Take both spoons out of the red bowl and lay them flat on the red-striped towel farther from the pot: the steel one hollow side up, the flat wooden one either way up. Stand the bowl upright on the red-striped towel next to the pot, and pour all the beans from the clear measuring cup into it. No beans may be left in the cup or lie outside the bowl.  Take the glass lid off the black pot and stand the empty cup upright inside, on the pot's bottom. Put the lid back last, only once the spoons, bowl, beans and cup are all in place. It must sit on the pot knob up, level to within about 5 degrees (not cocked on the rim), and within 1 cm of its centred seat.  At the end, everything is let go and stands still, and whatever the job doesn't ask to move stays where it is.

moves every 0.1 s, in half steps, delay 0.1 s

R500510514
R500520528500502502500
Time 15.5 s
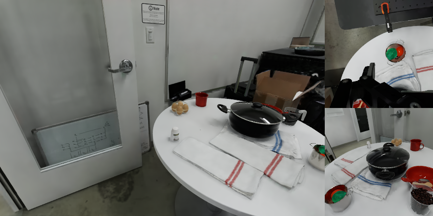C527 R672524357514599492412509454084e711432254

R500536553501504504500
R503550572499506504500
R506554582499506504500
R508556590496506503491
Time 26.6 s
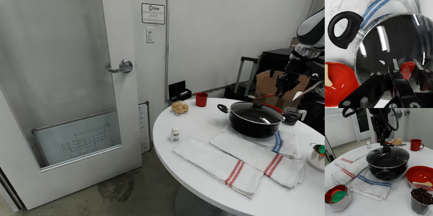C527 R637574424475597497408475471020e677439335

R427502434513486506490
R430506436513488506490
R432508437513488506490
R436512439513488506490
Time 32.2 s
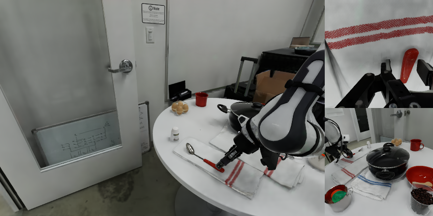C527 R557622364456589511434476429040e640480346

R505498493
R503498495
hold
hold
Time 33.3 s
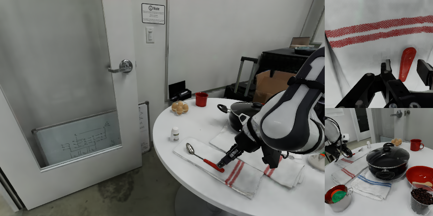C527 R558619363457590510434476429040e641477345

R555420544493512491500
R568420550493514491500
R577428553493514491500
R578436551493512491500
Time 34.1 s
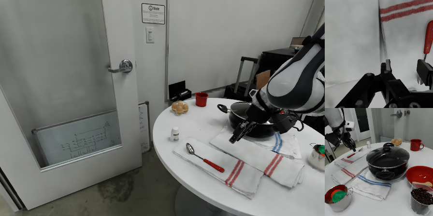C527 R574602378465593509425477438040e649456338

R551464533493508497500
R556462536493508495500
R563460541493510495500
R552468535495506497500
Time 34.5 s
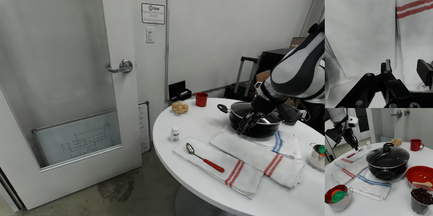C527 R582597385468594507421478442040e653450335

R552468535495506497500
R554470536493506495500
R561470543493508493500
R548476535495506495500
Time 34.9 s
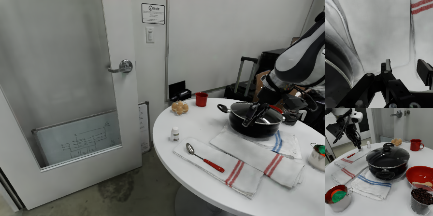C527 R591592392471595506418478447040e656446333

R548476535495506495500
R550478537495506495500
R557478544495506493500
R544486536495504495500
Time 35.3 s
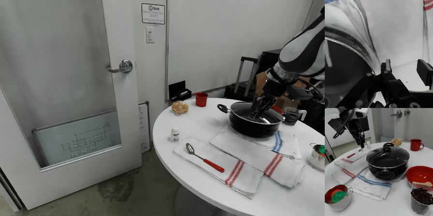C527 R600587399474596505414479453040e660443331

R544486540495504495500
R543488546495504495500
R551488557495506493500
R535492547495502495500
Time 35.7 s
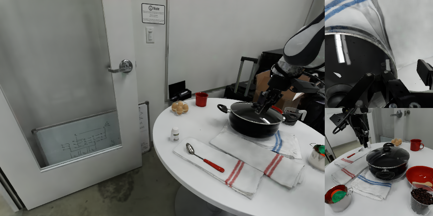C527 R610584404478597503412481457040e662441330

R536494551495504495495e513510522
R539496555495504495495
R550498565495506495495
R560500574493506495500
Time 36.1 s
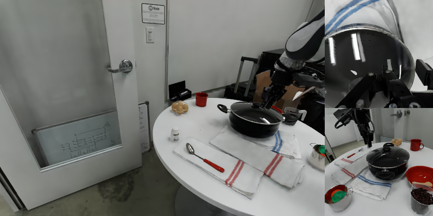C527 R618582411481598501409483462036e665440331

R563502580493506495500
R559506580493506495500
R557516582493506493500
R555524585493506493500
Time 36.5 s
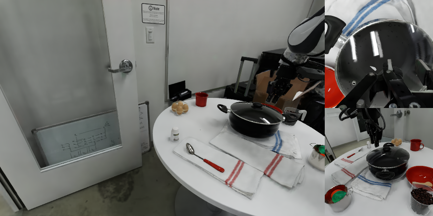C527 R629578420484599498407484468035e668441334

R554530587493506493500
R554538589495506493500
R554542591495506493500
R554546591493504493500
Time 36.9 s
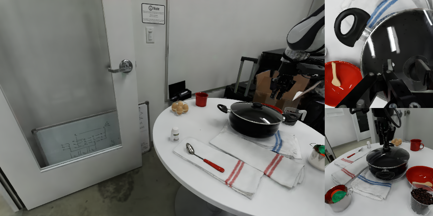C527 R640578429488599496404487474035e669444338

R552552591493504493500
R552558591493504493500
R550562590493506493500
R550570590493506493500
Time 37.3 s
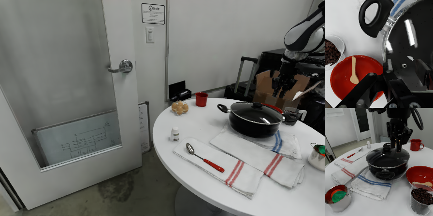C527 R650580439491599493403490480035e670450345

R548574588493504493500
R548578588493504493500
R545586586493504493500
R545592584493506493500
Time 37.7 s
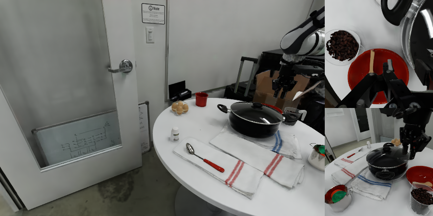C527 R659586448495599489401493486035e670459352

R541594581493506493500
R526582565495502495500
R518582554495500497500
R511578543495500497500
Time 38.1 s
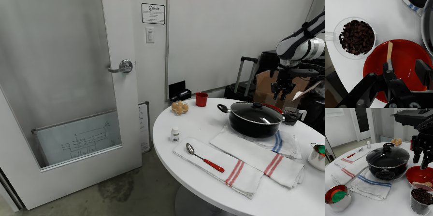C527 R667593456498599486400497491035e671470359

R508576537496502499500
R507574533496502499500
R507568531
R506564527496498501500
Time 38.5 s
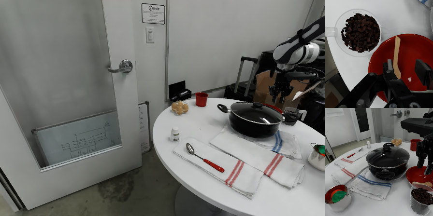C527 R669598459500599484400500495035e672477363

R504558524
R499556518498498500500
R498556514
R496558511
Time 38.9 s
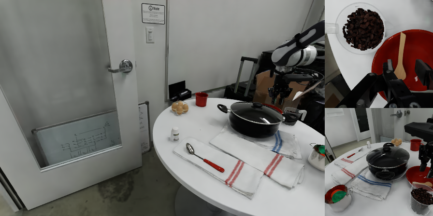C527 R671601461502599483400501496035e673482364

R495556509
R495550509
R495546509
R495542509
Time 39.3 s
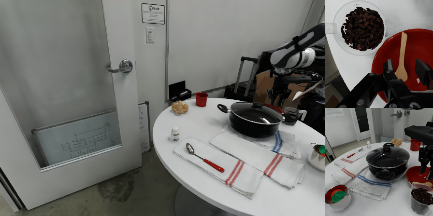C527 R671604461502599483400502496035e672484365

R495540509
R495538509
R495538509
R495536507
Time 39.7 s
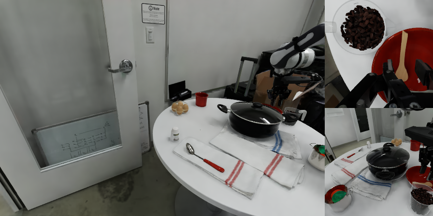C527 R671605462502599483400502496035e673485365

R495528505
R495516505
R495502505
R497494505
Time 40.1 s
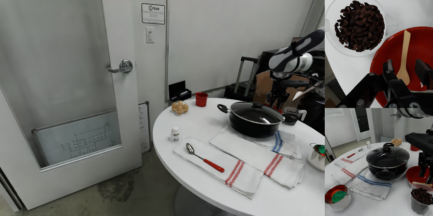C527 R671610462501598482400501496035e673489366

R498492502
R500494498
R499496496
R501498494
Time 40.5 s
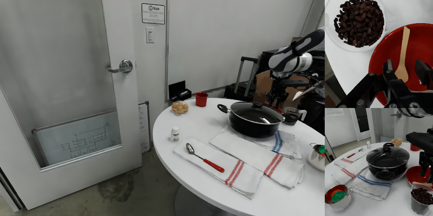C527 R670609463501599483400500494035e674489367

R501498494
R501498494
R501498494
R501498494
R499512492498502500492
R496526488498500500492
R494542489500500500488
R494556489500500500495
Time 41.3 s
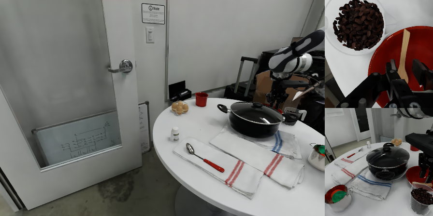C527 R670610462501598482400500494027e674490367

R497556496
R498550502
R499534508
R500522512
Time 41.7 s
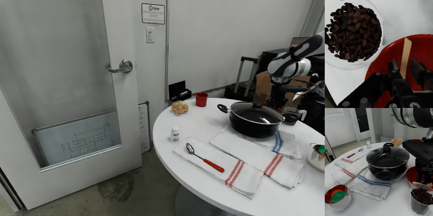C527 R670616459501598480400500494022e673492367

R498512514
R498510516
R498510514504502499479
R498510514504502499479
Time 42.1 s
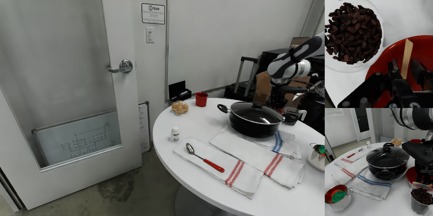C527 R670617459501598481400500494021e673492367

R498510514504502499480
R500510512504502499490
R499510508502502500490
R501510504502502500490
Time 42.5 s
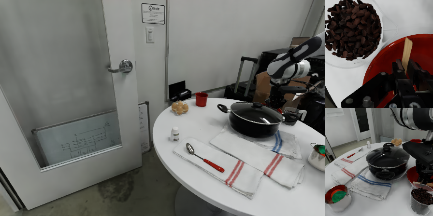C527 R669617460501598482400500494010e673493367

R500510502
R502510500
R502510498
R502510498
R500492500
R500474502
R501446504
R501420504
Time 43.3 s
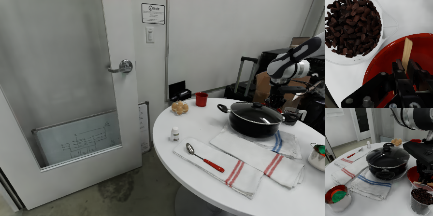C527 R669617461501599483400500493010e673493367

R500424500
R499436492
R499454480494502499490
R502468473492502499490
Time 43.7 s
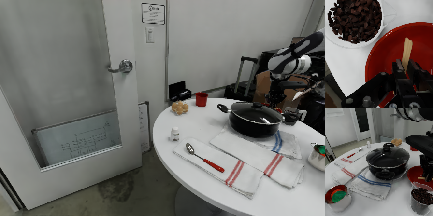C527 R669611465501599486400500494010e674491367

R502474471492502499490
R502474471492502499490
R502474475494502499490
R501478482
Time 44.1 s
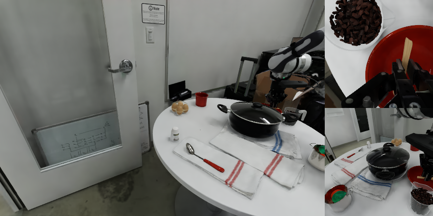C527 R669610463500599484400499494010e674489366

R500486486
R499494492
R499502496
R500506502
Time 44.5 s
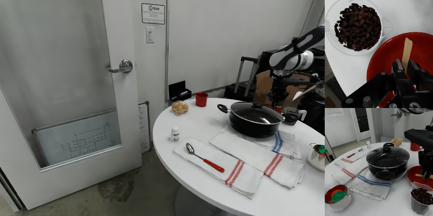C527 R669606461501598482400500495010e673486366

R501506504
R501504508
R499504508
R499504508
R499504508
R499504508
R499504508
R486486498502496500490
R472470488504494501490
R449446469504490501491
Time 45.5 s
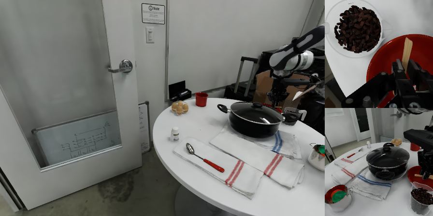C527 R669606461501598482400500494010e672485365

R436424451507488503490
R427410434507486503490
R426404422507484503491
R428408414505482503491
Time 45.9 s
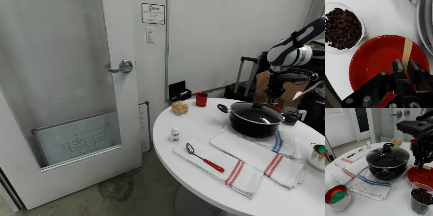C527 R658598458500599486401499490010e668477361

R434414411505482503491
R438428414506480501490
R441438416509480503491
R441446420509478503491
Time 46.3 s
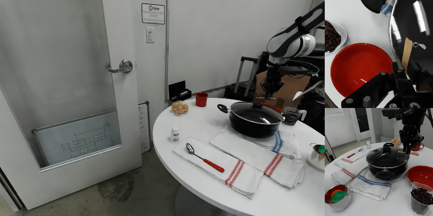C527 R646587450499599489401497483010e664464353

R457458432506482501490
R453464432507480503490
R447468433507478503490
R439470430509476505491
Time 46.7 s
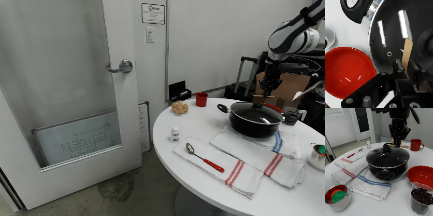C527 R637582442499600493403497477010e662456346

R455476442507480503490
R451482441507478503491
R448488439509478503491
R439490434509476503491
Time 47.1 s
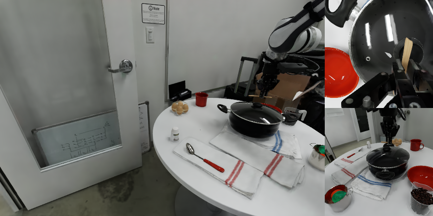C527 R628580435497600496405496470010e660451341

R432496427509476503491
R430500424509476503490
R432502425511476504491
R436506425510478502491
